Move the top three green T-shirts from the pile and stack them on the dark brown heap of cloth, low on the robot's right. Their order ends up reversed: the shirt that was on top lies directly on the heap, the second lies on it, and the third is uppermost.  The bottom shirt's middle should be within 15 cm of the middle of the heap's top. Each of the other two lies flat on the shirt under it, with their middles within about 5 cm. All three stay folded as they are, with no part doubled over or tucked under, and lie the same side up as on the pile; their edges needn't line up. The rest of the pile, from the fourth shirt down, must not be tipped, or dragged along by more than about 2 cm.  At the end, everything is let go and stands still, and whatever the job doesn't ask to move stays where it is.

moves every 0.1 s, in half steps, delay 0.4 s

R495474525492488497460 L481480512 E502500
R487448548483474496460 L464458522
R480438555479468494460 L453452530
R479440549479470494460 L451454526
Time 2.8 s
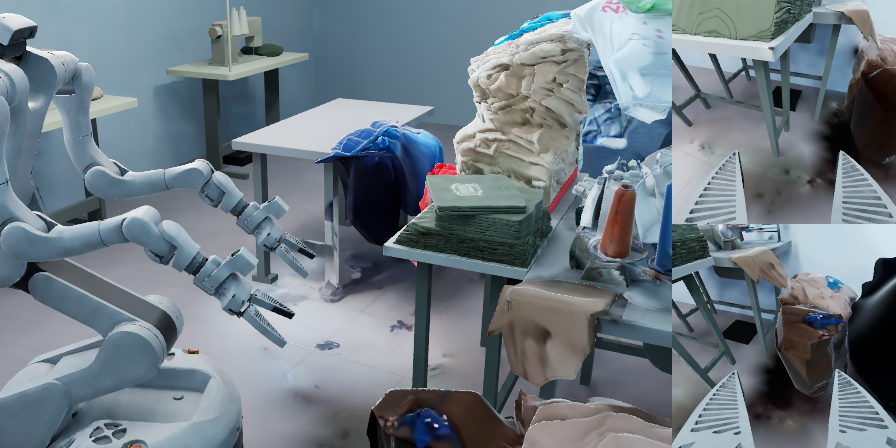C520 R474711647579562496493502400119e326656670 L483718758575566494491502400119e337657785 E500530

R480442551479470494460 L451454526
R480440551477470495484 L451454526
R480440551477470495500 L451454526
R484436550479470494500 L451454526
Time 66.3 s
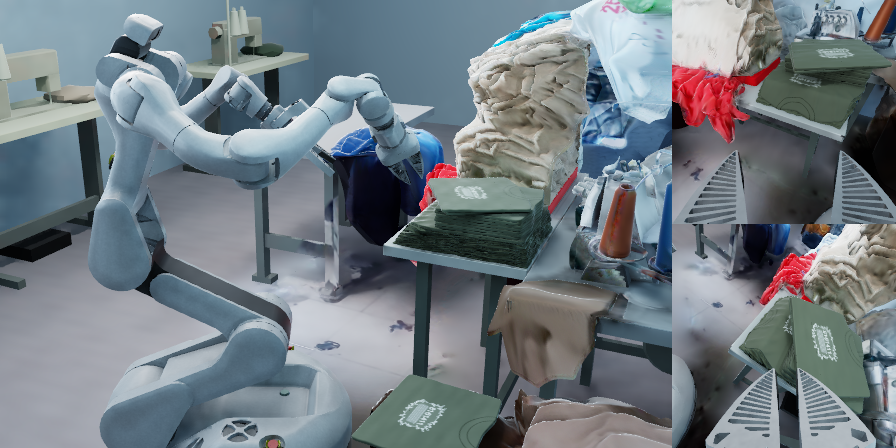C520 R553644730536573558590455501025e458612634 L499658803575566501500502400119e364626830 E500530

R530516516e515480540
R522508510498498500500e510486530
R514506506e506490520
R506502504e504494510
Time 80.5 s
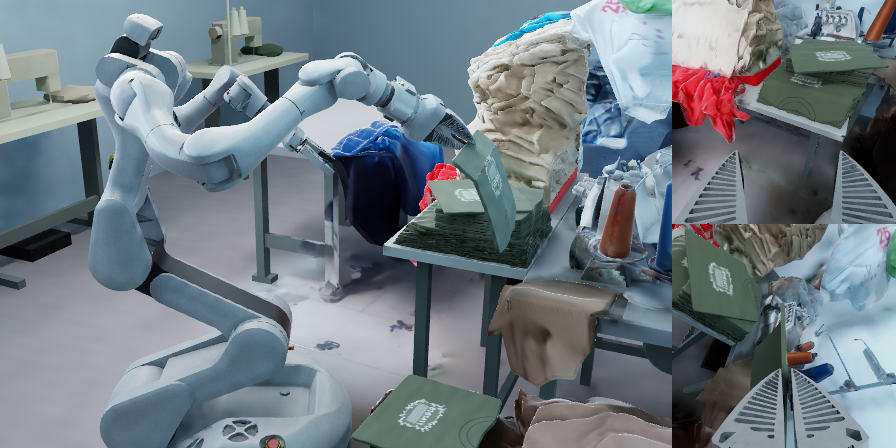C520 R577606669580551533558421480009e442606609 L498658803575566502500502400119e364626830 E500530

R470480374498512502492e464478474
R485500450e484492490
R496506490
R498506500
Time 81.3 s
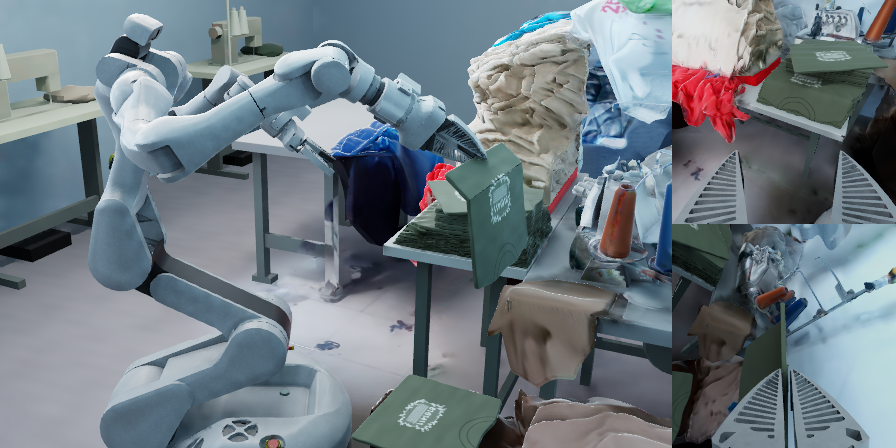C520 R572597611583553517556423469009e428599597 L499658803575566502500502400119e364626830 E500530

hold
hold
R510516494e500506502
R532560480500502498492e504524508
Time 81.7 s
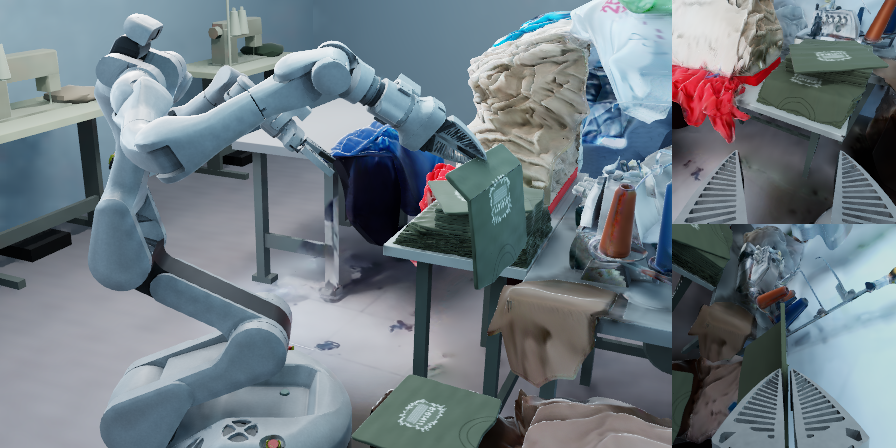C520 R572598611583553517556423469009e428599597 L499658803575566502500502400119e364626830 E500530

R557620461e508546518
R565690449500502500492e508564528
R555734451e506576534
R529764462e501582540
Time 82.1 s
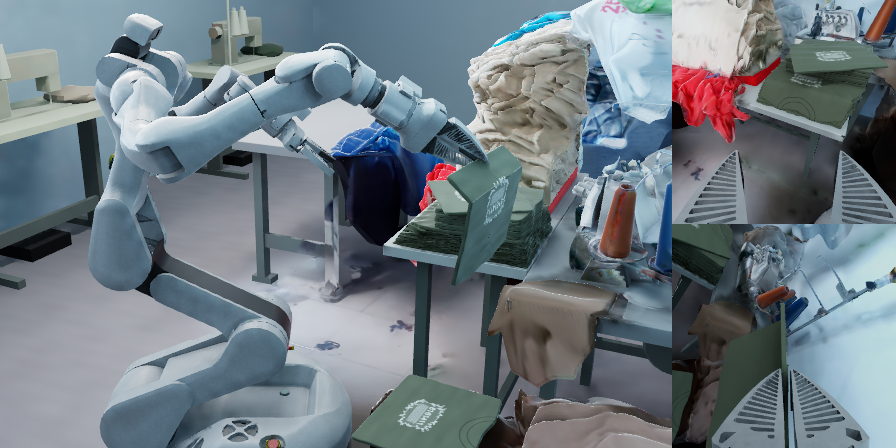C520 R573600610583553517555423469009e428601597 L499658803575566502500502400119e364626830 E500530

R498770478e495580540
R472748494500498504492e489572538
R460698505500496506492e490556532
R468624508e494534522
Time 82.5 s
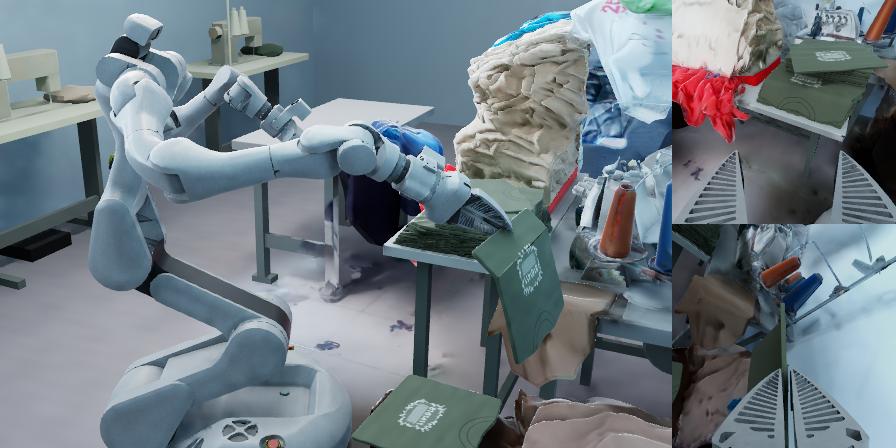C520 R585636600584551516553422468009e429612602 L499658803575566502500502400119e364626830 E500530

R486552506e496516510
R496514504
hold
hold
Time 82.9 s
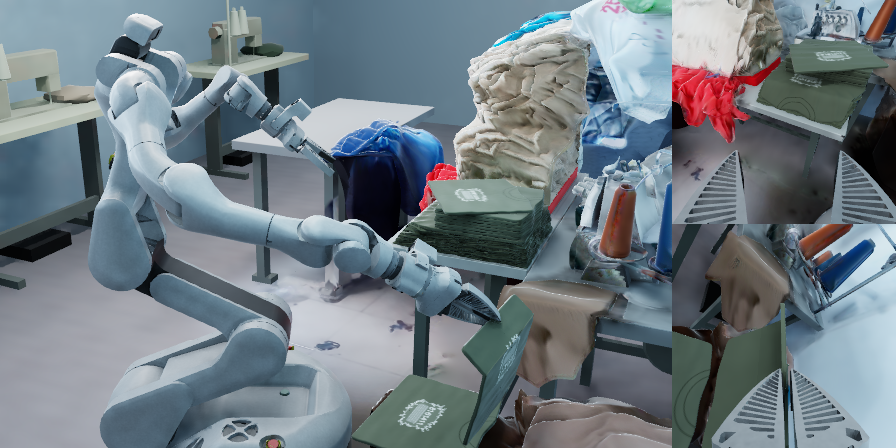C520 R581679598583553517555423469009e428624609 L499658803575566502500502400119e364626830 E500530

hold
hold
hold
hold
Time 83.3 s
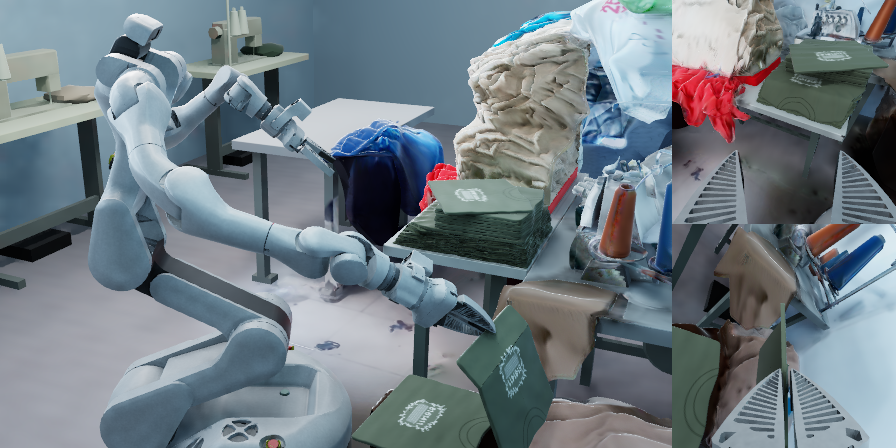C520 R580683598583553517556423469009e427626610 L499658803575566502500502400119e364626830 E500530

R486524508500498498492
R472550516498496498492
R466558518498494500492
R458552523498496498492
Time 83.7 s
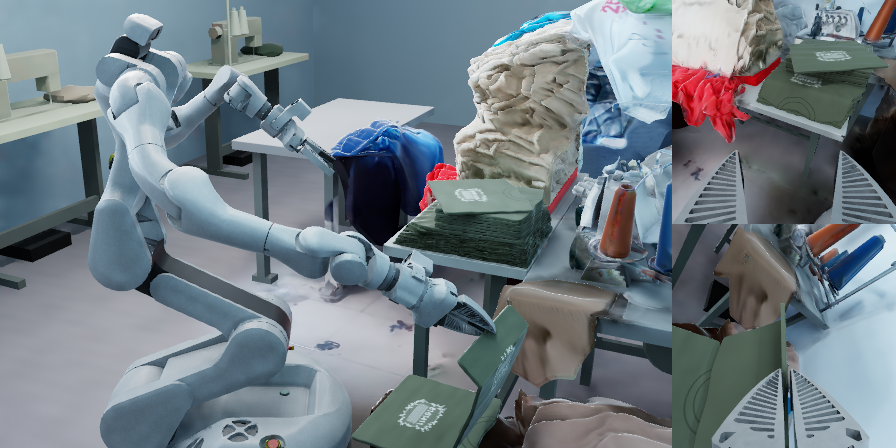C520 R580683598583553517556423469009e427626610 L499658803575566502500502400119e364626830 E500530

R450548525498500496492
R442552525496500496492
R438548525496502496492
R436544525496502494492
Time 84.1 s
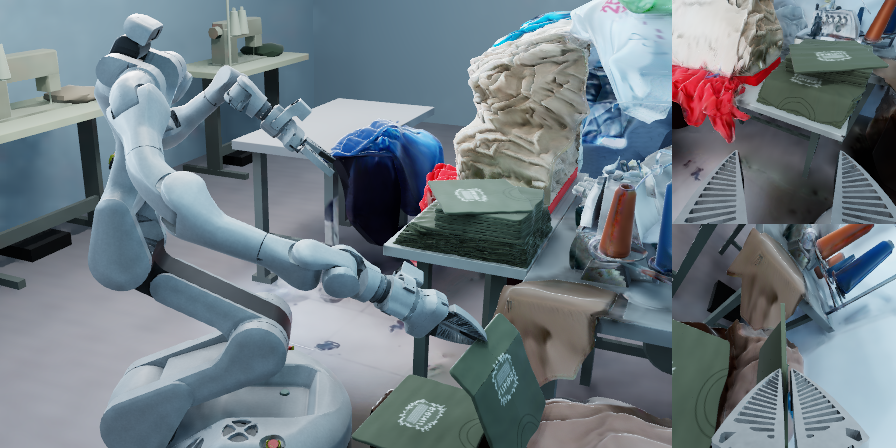C520 R575690602584552519555422471009e423629609 L499658803575566502500502400119e364626830 E500530

R432544527496502494492
R456532515
R458532515496500498492
R454530519496500494492
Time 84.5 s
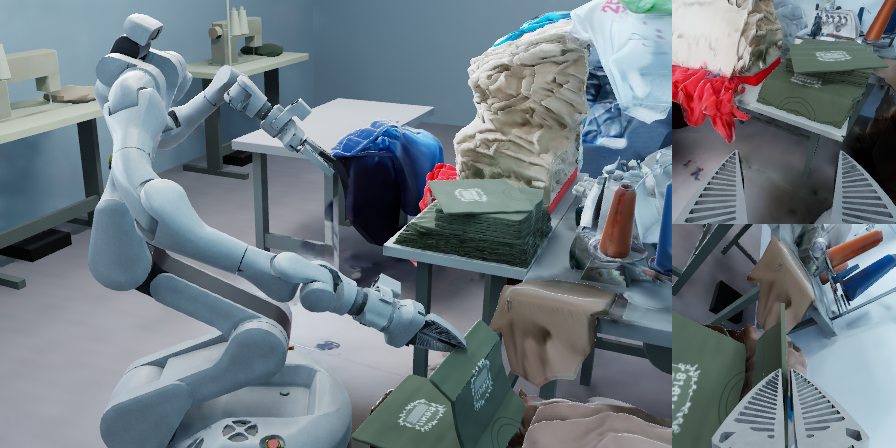C520 R564698609586547518550418474009e410631606 L499658803575566502500502400119e364626830 E500530

R438542527494500494492
R440550525494502494492
R442556525494502494492
R442560527496500494492
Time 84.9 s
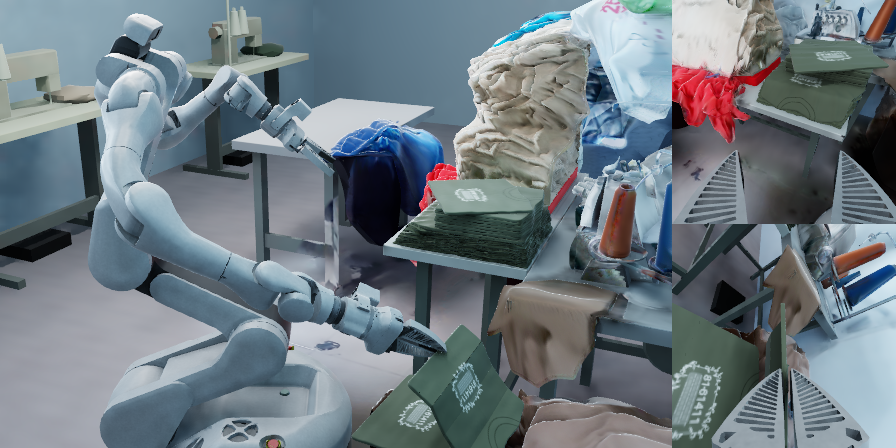C520 R556703613588544517547415475009e402631604 L499658803575566502500502400119e364626830 E500530

R462540517
R468544512496502496492
R466550514494502492492
R458564519496502492492
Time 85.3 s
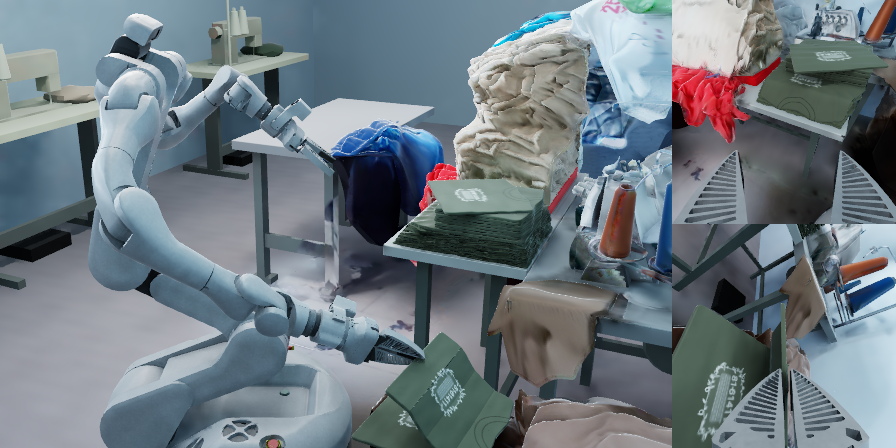C520 R546711619591539515542412478009e394633604 L499658803575566502500502400119e364626830 E500530

R472544508496502494492
R478538510
R480534508498500496492
R482534508
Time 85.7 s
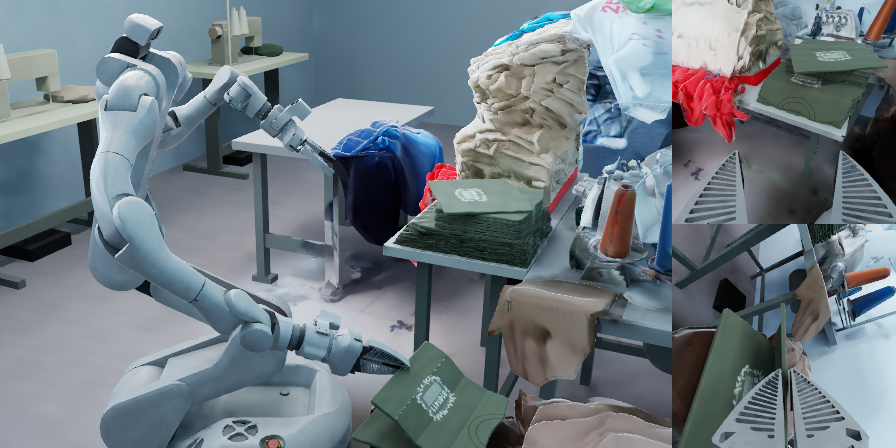C520 R539719622593535514537409481009e391638608 L499658803575566502500502400119e364626830 E500530

R488528508498500498492
R494518506
R494514506500500498492
R496510504
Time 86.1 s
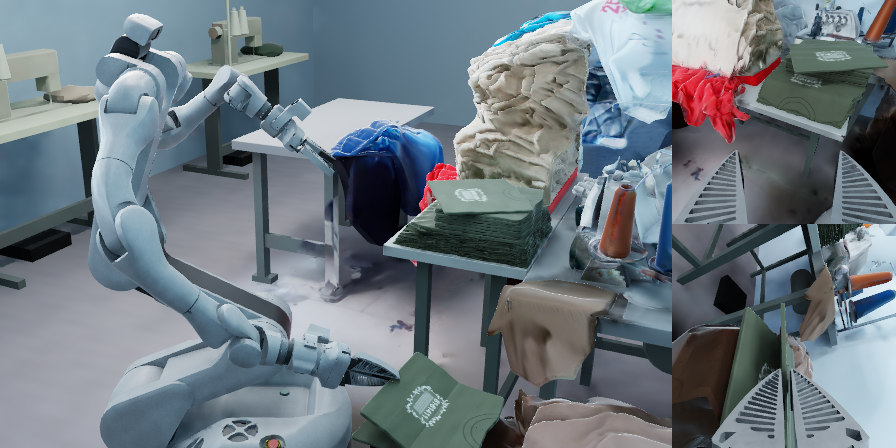C520 R534727624594532513534408483009e389642613 L499658803575566502500502400119e364626830 E500530

R498510504500500498492
R498510504
R498510504498500498492
R498508504
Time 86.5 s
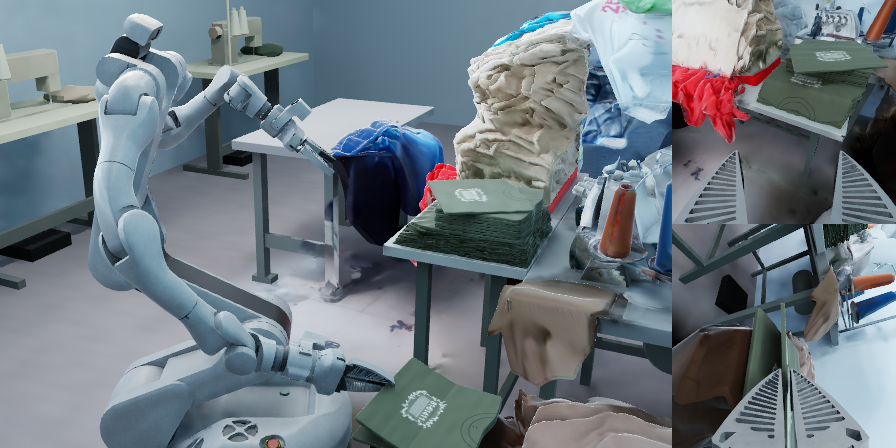C520 R532730625594531513533407483009e390645615 L499658803575566502500502400119e364626830 E500530

R500506502
hold
hold
hold
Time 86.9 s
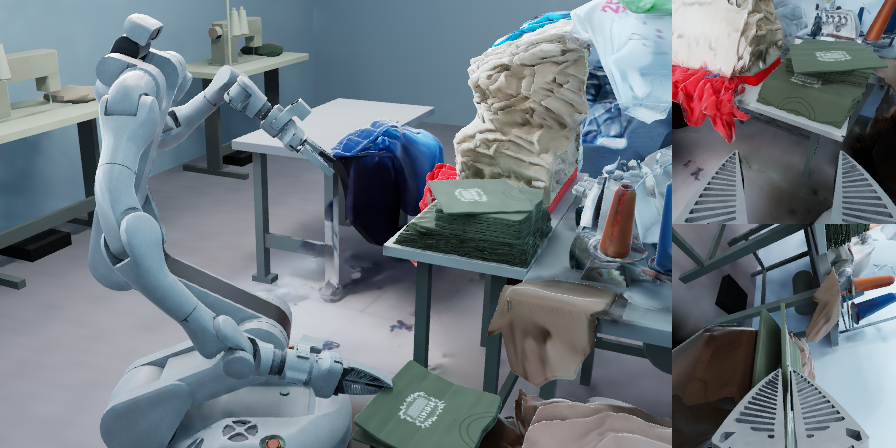C520 R531732626594530513532407484009e390646617 L499658803575566502500502400119e364626830 E500530

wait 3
R498500500500500500518
R498500502500500500518
R486498508500500500516
R474496514
R458486515
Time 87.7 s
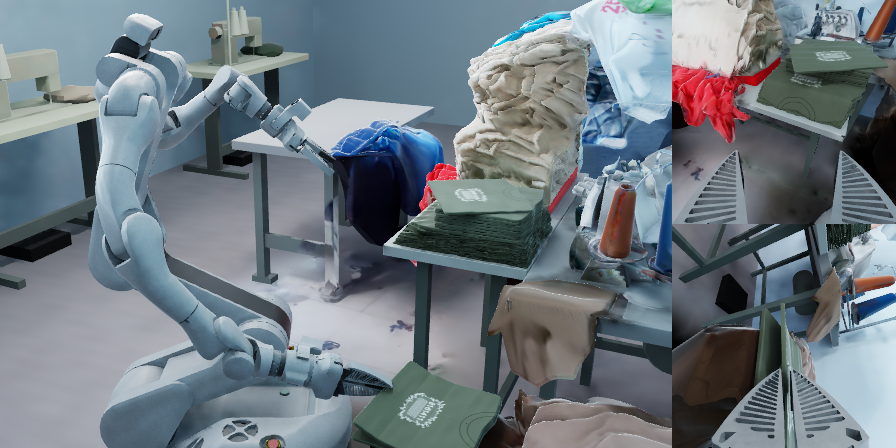C520 R531733626595530513532407484009e390646618 L499658803575566502500502400119e364626830 E500530

R452474517
R454444515
R462416509
R478416532500494506500
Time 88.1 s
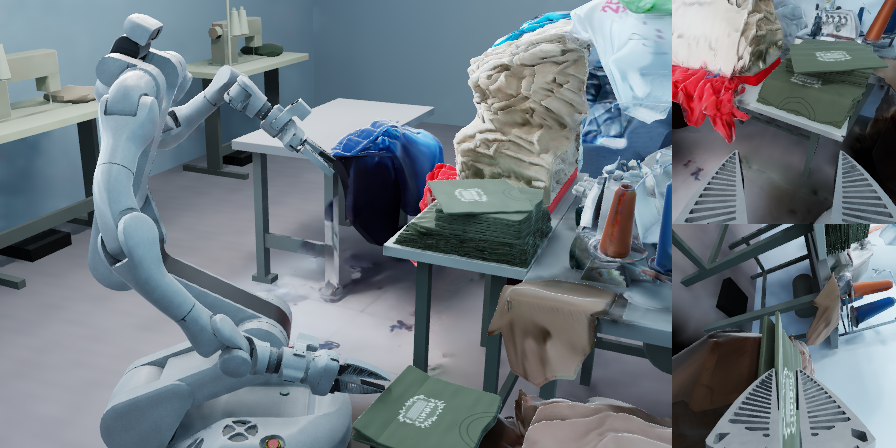C520 R528731630595529514531406484025e387645616 L499658803575566502500502400119e364626830 E500530

R491428560500488510500
R505424572500488510500
R507422572500488510500
R507422574500488508500
